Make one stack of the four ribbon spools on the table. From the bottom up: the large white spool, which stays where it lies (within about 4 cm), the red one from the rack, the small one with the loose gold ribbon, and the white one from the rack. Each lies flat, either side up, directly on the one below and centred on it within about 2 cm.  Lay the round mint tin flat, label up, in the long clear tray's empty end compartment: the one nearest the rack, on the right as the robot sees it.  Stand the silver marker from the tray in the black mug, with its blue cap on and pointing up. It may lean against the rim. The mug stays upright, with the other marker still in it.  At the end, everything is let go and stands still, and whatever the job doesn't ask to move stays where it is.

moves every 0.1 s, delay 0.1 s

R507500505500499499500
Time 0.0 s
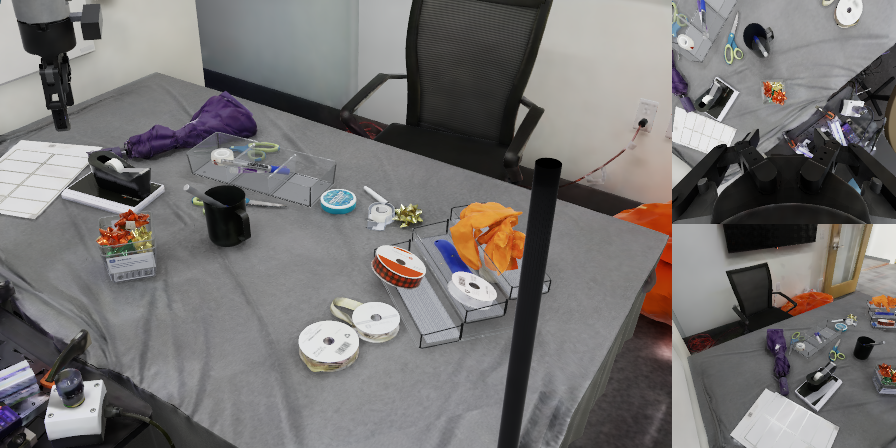C534 R394622505498600499525500403085

R524502518501498496500
R548506538502496493500
R568513557503494490500
R580521572504492488500
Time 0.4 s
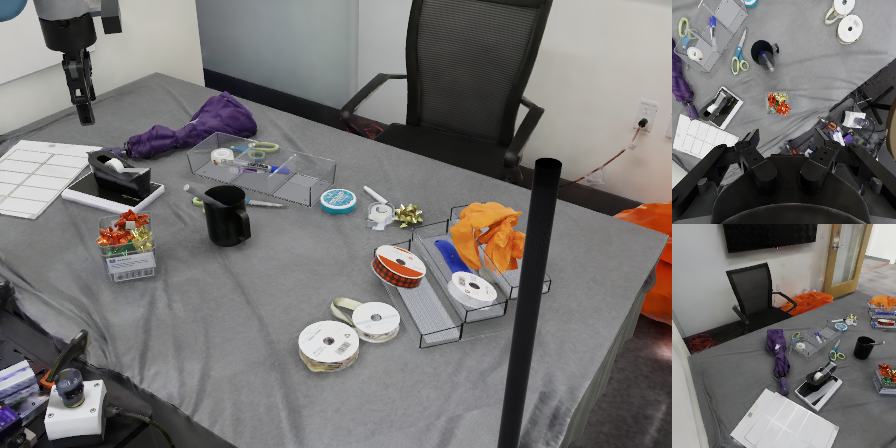C534 R405623514504600501528500404085

R581529580504491487500
R575535581504492487500
R562538575504493489500
R546535562503494491500
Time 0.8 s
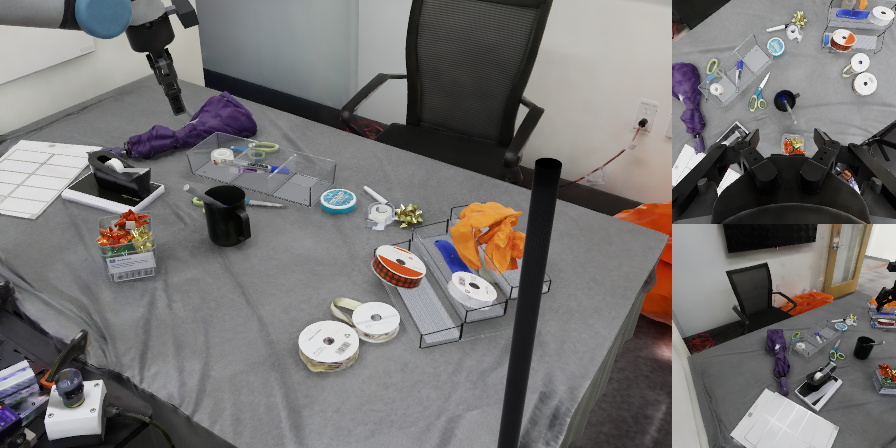C534 R433632542520598508538500407085

R528526541502496494500
R512513518501498497500
R502505504
R499502500
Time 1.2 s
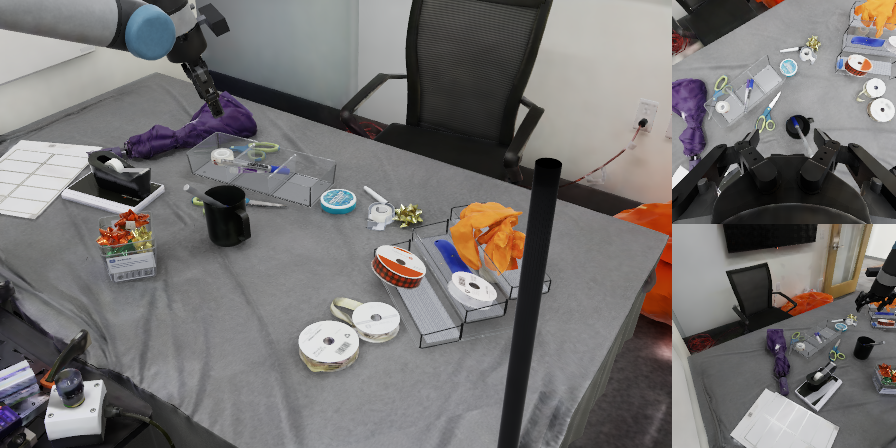C534 R443640556526596512542500409085

R499502500
R499502500
R499502500
R499502500
R499502499
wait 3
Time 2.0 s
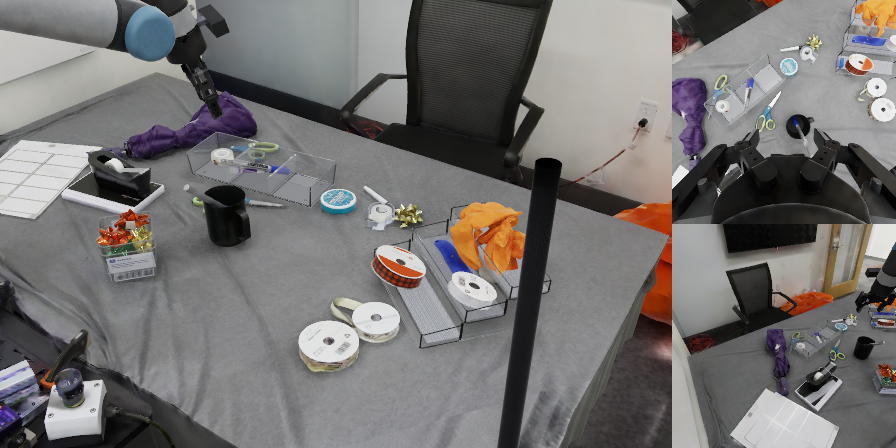C534 R443641556526596512542500409085

hold
R505502503500501501500
R517507510500505503500
R536516520500510505500
R555527528500516507500
R569540533500520509500
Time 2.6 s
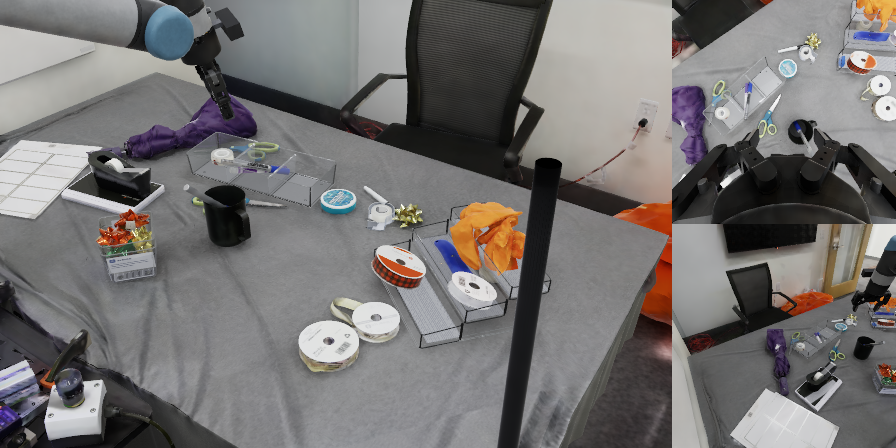C534 R450644560523597510535502406085

R577553534500523510500
R580566532500524511500
R578576526499525511500
R572581520499525511500
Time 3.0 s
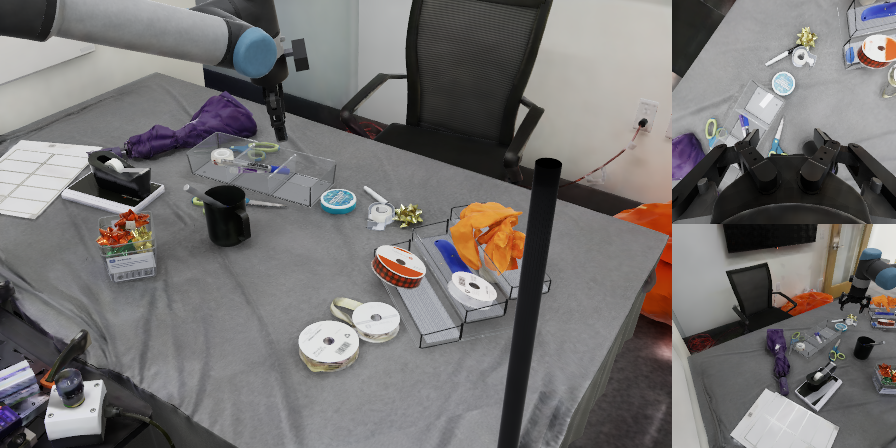C534 R473660571515599505512504401085

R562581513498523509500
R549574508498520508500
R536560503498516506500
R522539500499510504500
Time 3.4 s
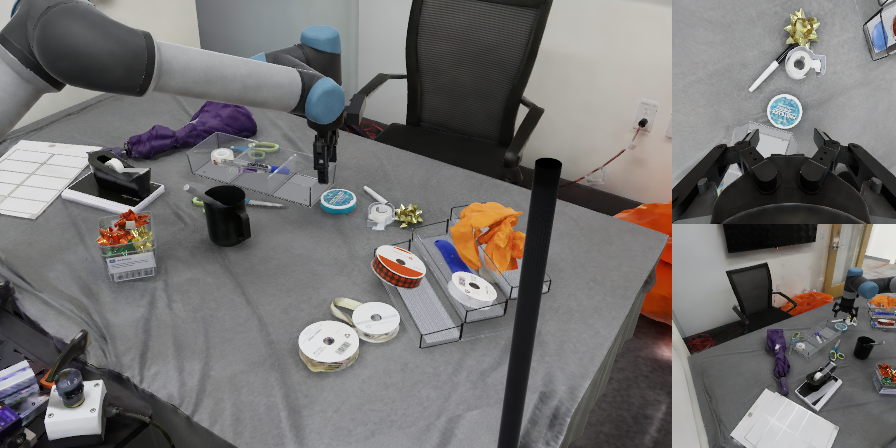C534 R497691578503600500481501402085

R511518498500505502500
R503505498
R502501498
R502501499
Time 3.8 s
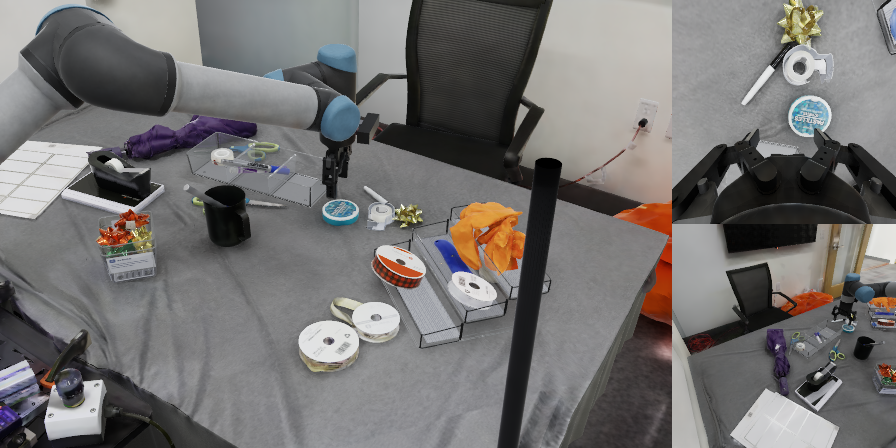C534 R501698578500600500474500403085

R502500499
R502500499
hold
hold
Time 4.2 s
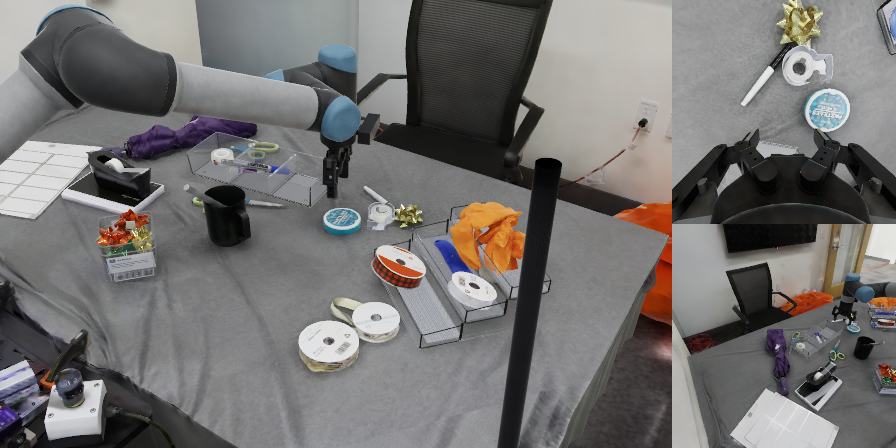C534 R501698578500600500474500403085

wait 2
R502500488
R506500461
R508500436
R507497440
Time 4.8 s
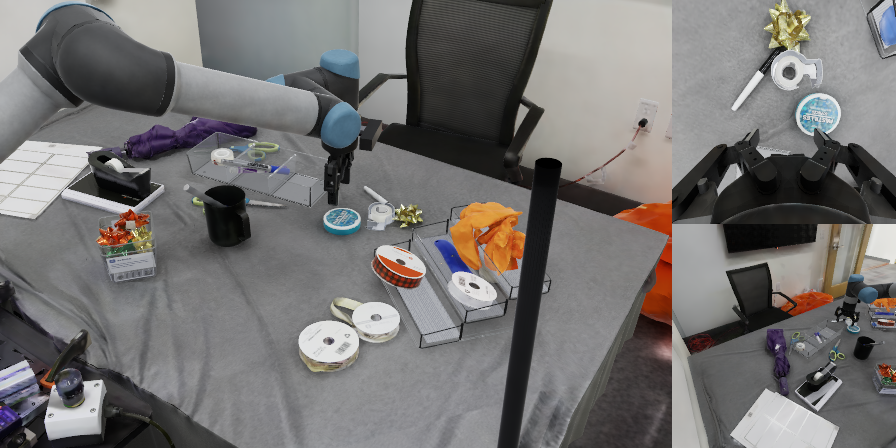C534 R502699574499600500474499403085

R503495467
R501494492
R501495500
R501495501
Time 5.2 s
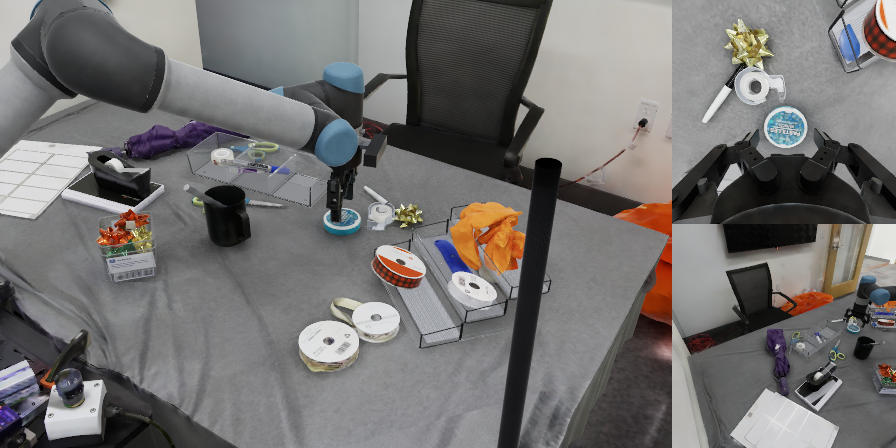C534 R503700558499600500474499404085

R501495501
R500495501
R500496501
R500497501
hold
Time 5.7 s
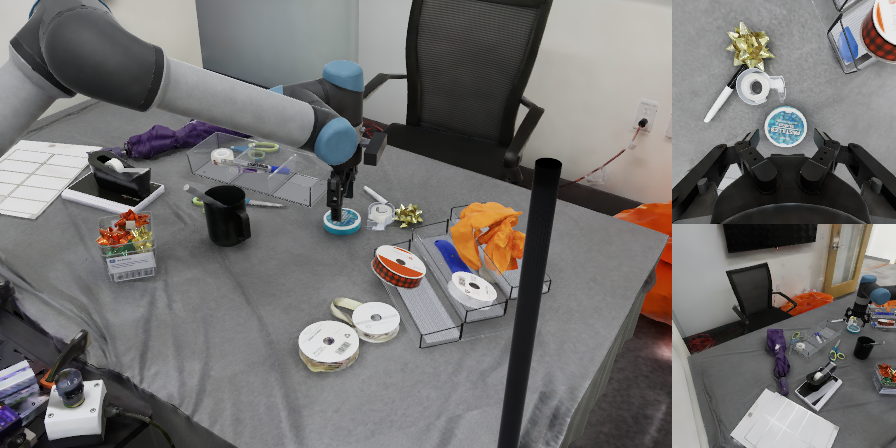C534 R504699558500600500474500404085

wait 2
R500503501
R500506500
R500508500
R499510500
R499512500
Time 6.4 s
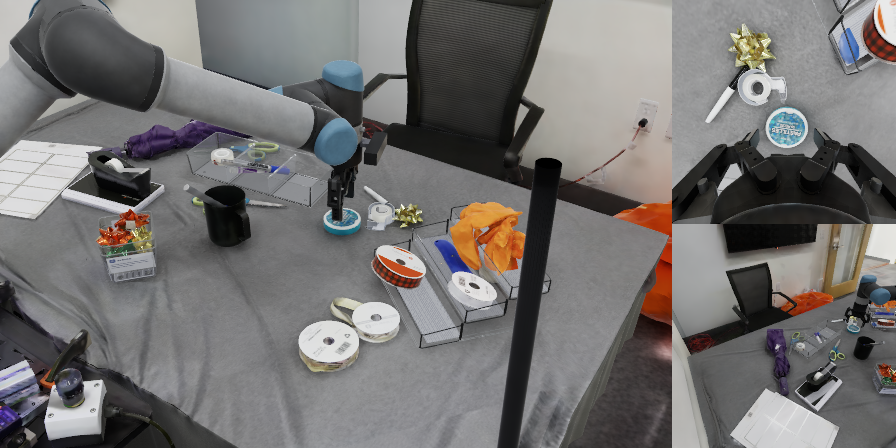C534 R504699559500600500474500403085

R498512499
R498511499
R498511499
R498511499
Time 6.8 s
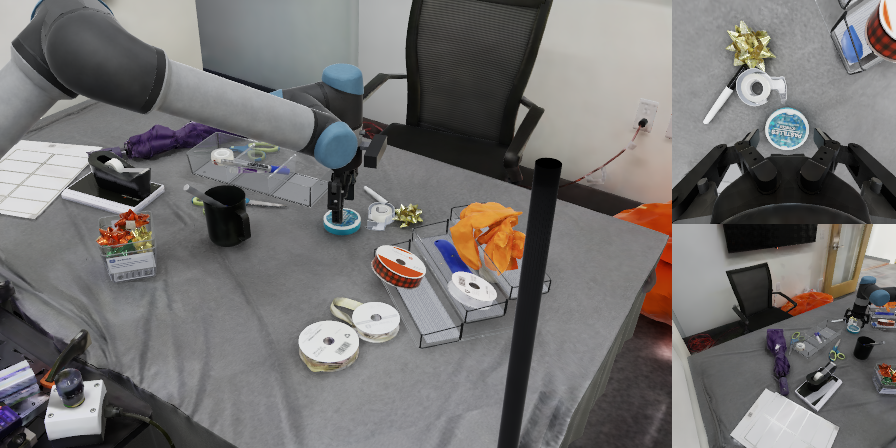C534 R504700559501600500474500403085

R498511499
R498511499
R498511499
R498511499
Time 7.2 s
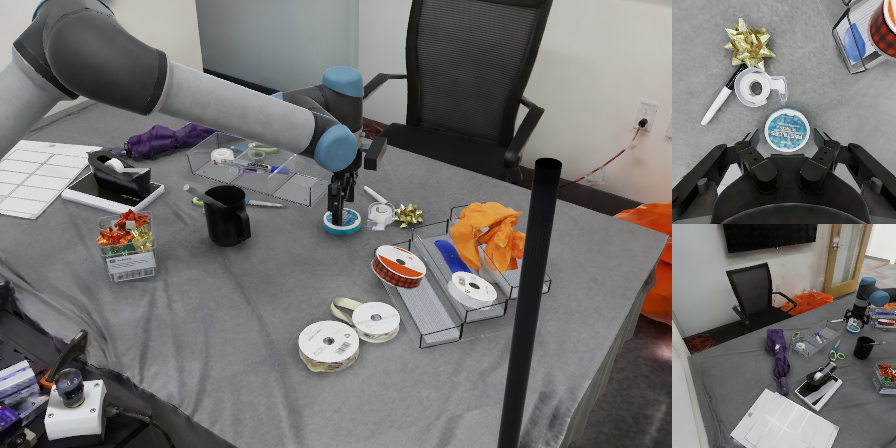C534 R504702559501600500474500403085

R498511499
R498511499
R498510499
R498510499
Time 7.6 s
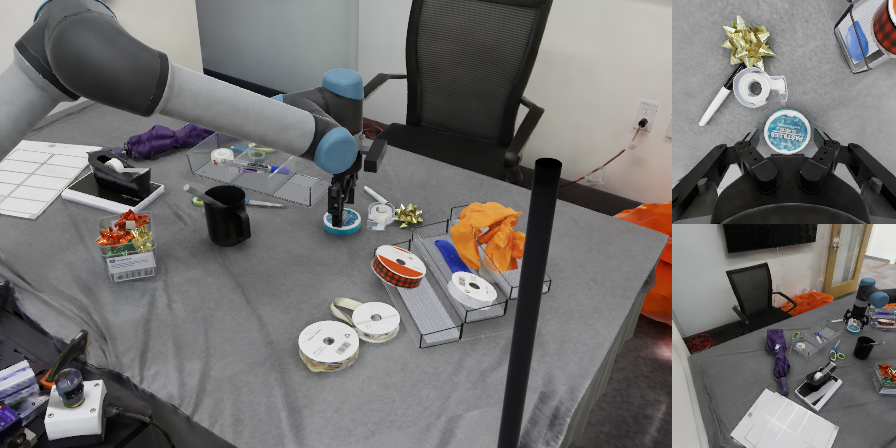C534 R504703559501600500474500403085

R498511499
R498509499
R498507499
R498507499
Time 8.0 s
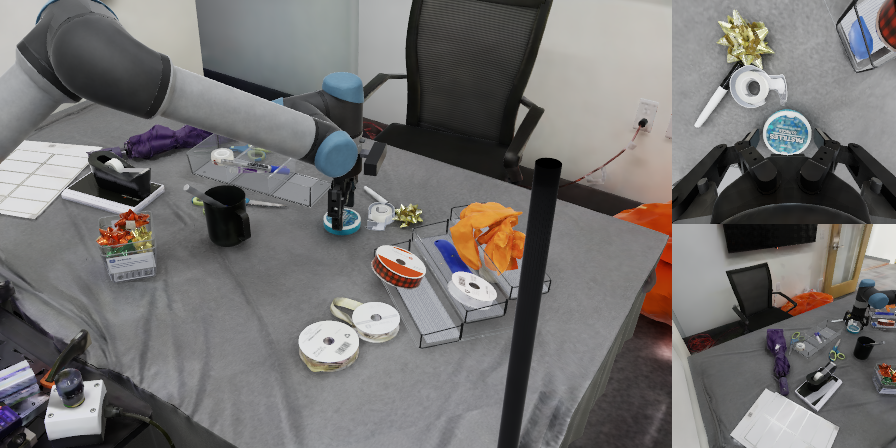C534 R504705559500600500474500403085

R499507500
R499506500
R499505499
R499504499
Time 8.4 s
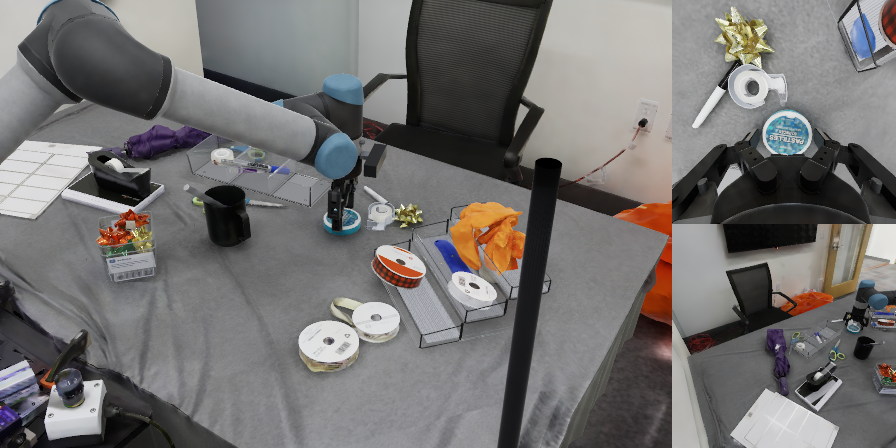C534 R504705559500600500474500403085

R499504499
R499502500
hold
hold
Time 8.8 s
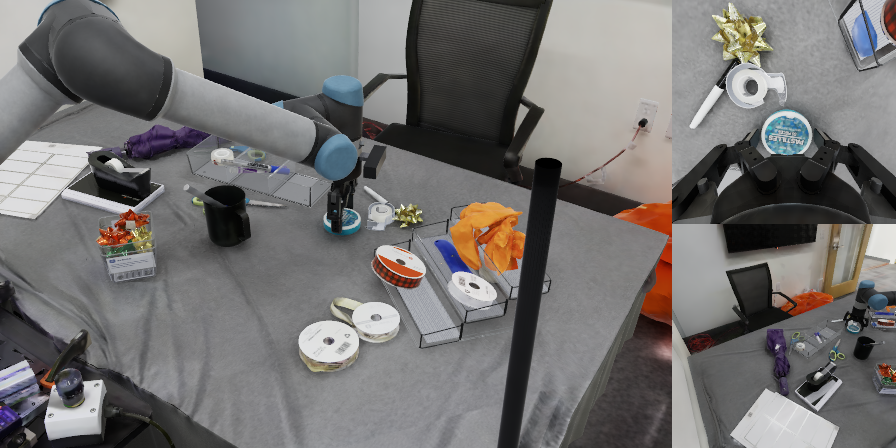C534 R504706559500600500474500403085

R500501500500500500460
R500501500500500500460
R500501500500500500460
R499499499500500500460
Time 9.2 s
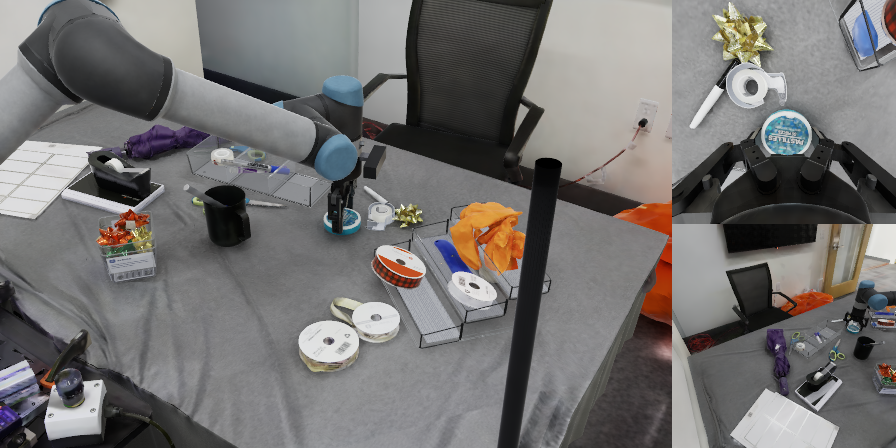C534 R504706559500600500474500403074

R500499499500500500460
R499499499500500500460
hold
hold
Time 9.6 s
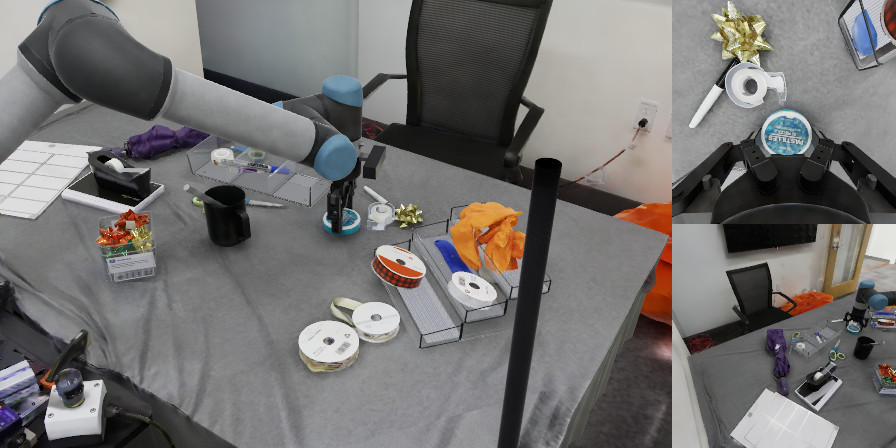C534 R503706558500600500474500403074

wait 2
R500480500
R500461500
R501444500
R501442500
R502460501
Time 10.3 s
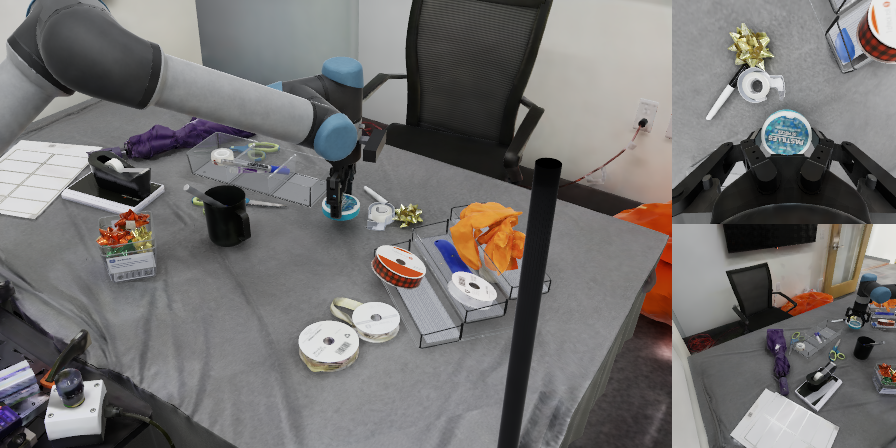C534 R503697558499600500474499403074

R502478501
R502493501
R501494500
R501494500
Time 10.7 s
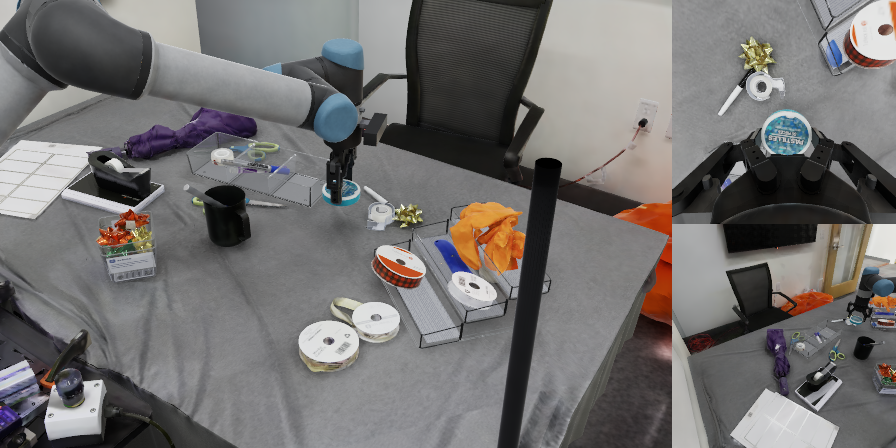C534 R503688558499600500474500403074

R501496500
R501498500
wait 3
R489500524500493500490
R461504574500477500490
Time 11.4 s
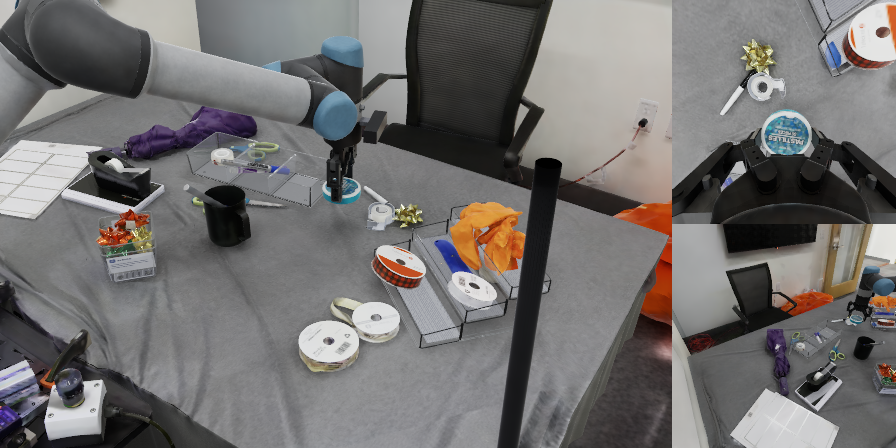C534 R503687559500600500475500403074

R429509618500462500490
R443510589500471500490
R455510559499480501490
R482508521499492501490
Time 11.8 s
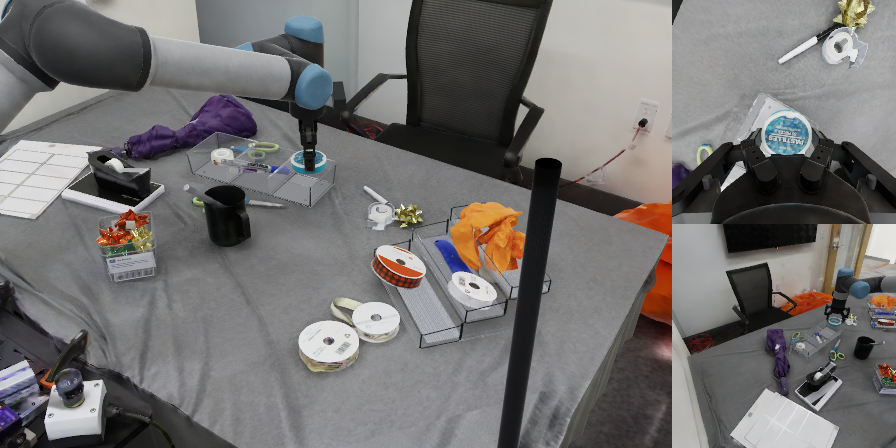C534 R485688590501600501509500400074

R485507517499494501490
R498506500
R499506499
R499506499
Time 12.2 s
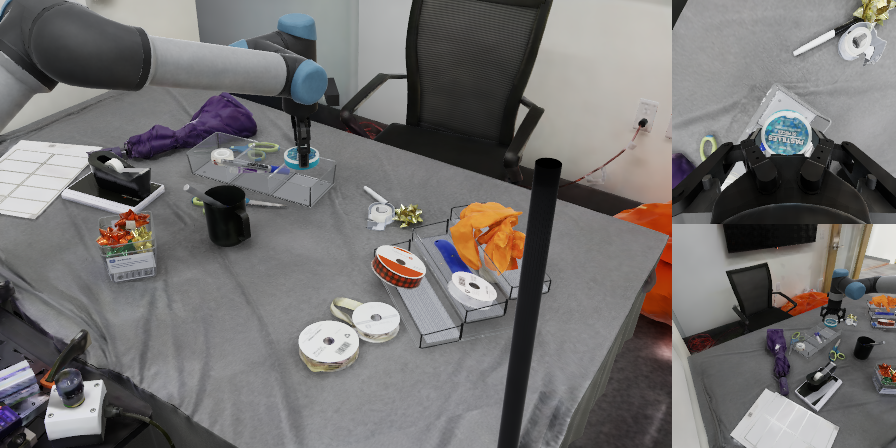C534 R481688594500600500514500401074

R499506500
R499504500
R499503500
R499502500
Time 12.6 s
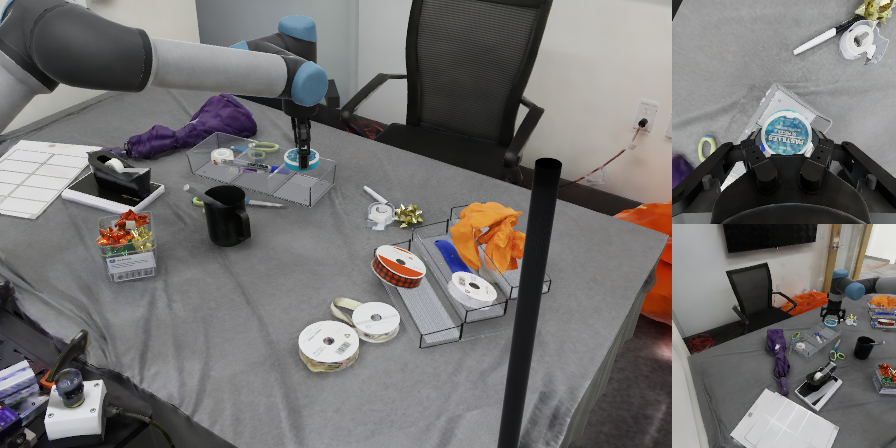C534 R481689594500600500514500401074

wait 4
R500506500
R500512500
R500513500
R500512500
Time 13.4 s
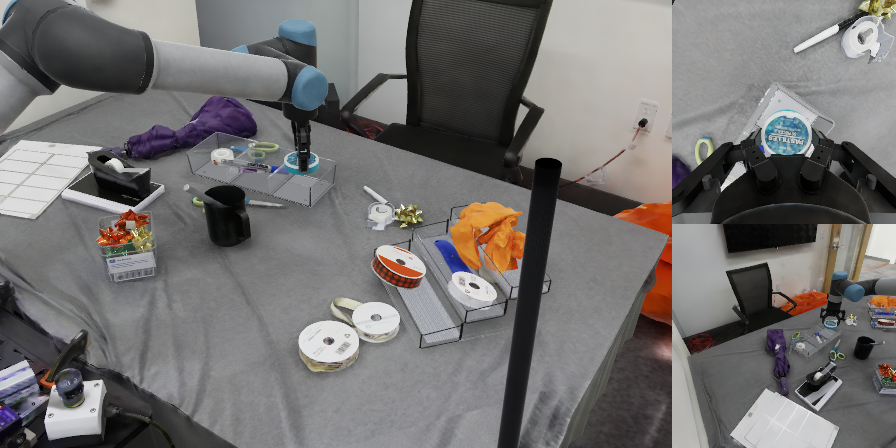C534 R481692594500600500514500401074

R500511500
R500512500
R500511500
R500510500
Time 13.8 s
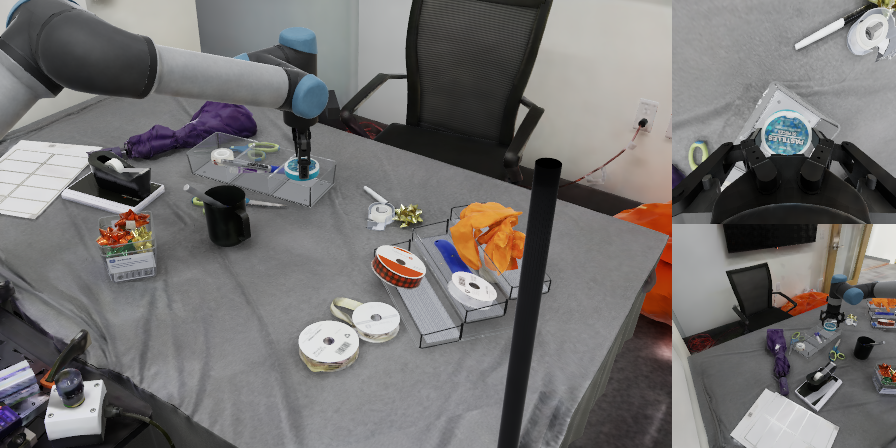C534 R481695594500600500514500401074

R499509500
R499508500
R499507500
R500507500
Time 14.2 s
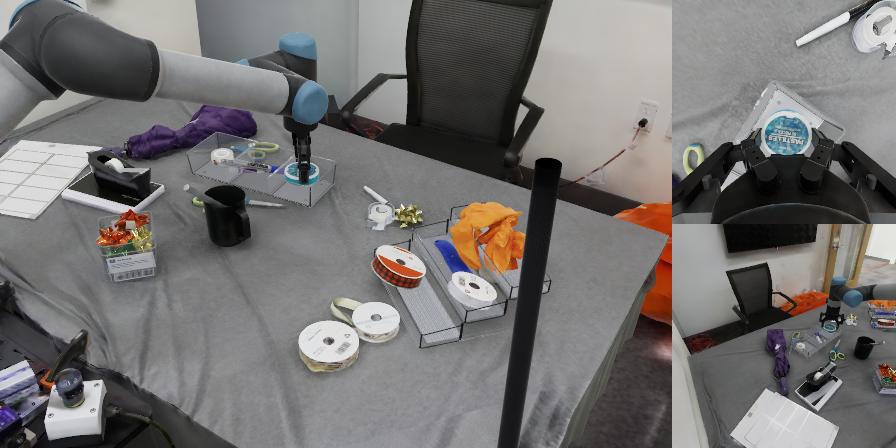C534 R481698594500600500514500401074

R500506499
R500506499
R500505499
R500505500
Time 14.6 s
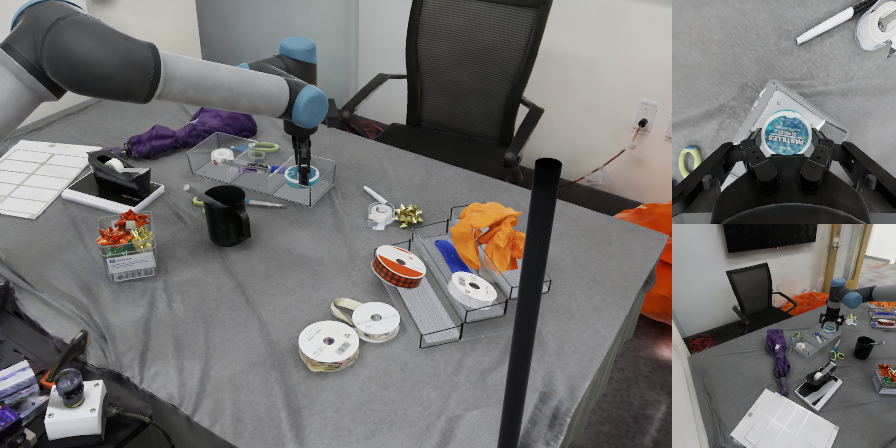C534 R481700594500600500514500401074

R500504500
R500504500
R500504499
R500504500
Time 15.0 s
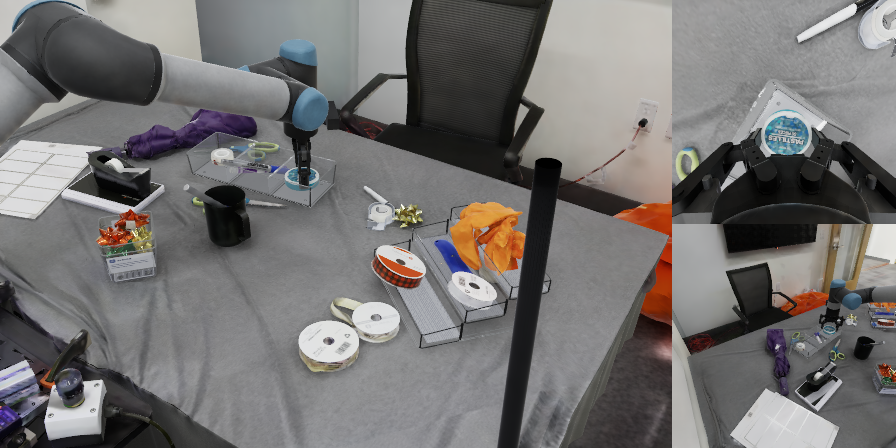C534 R481702594500600500514500401074

R500503500
R501503500
R501503500
R501503500
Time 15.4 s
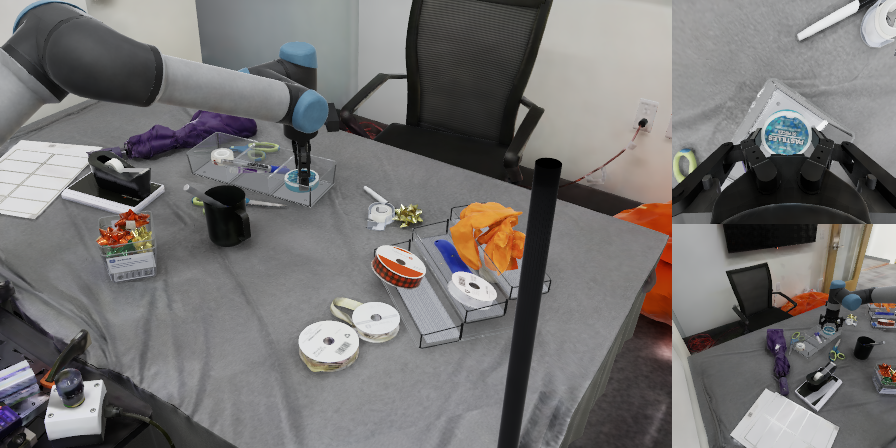C534 R481703594500600500514500401074

R501502500
R501502500
R501503499
R500502499
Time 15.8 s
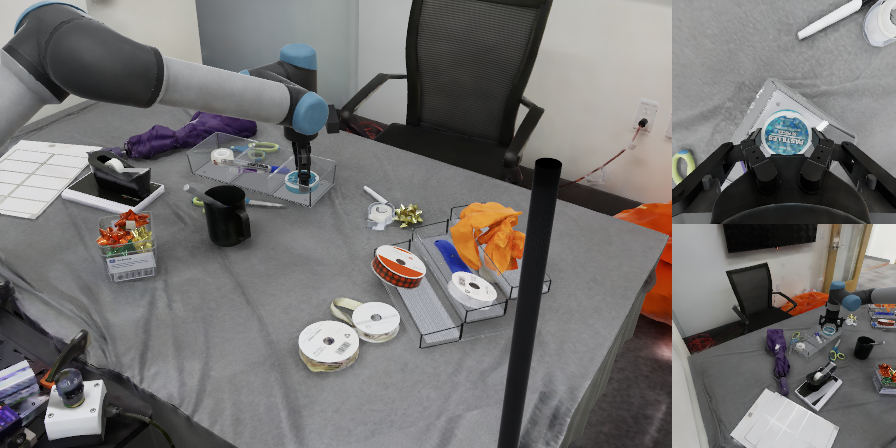C534 R481704595500600500514500401074

hold
hold
hold
hold
R501500500500500500514
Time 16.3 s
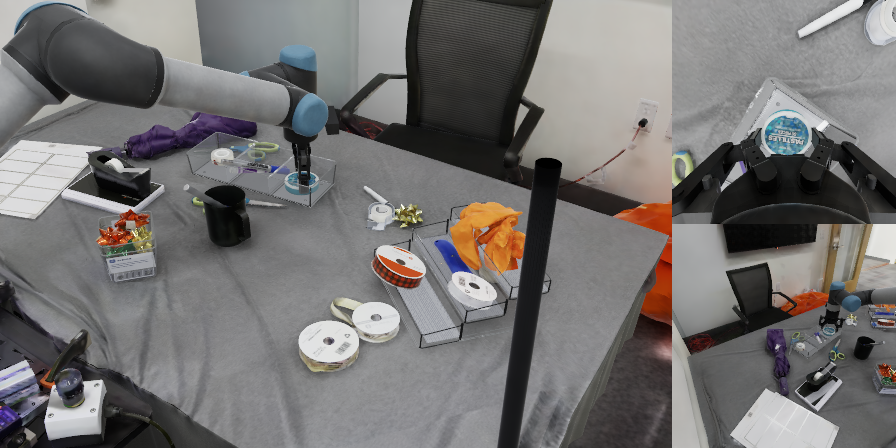C534 R481704594500600500514500401074

R501500500500500500507
R501500500500500500507
hold
hold
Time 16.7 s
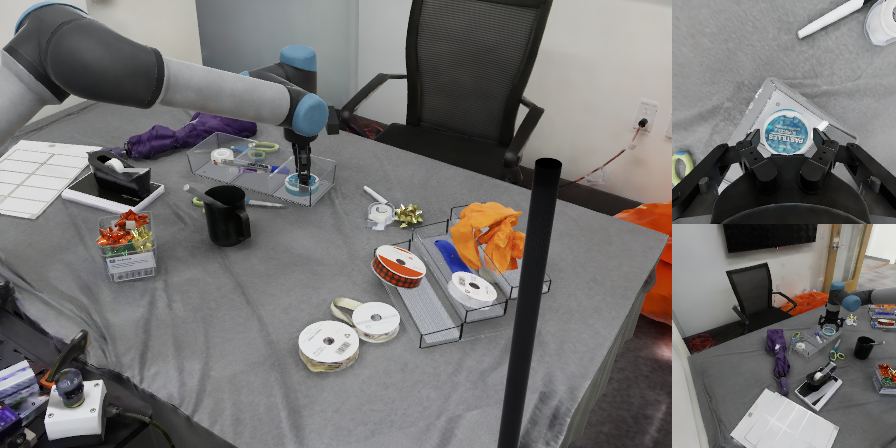C534 R481704594500600500514500401081

hold
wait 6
R500481500
R500462500
R500446500
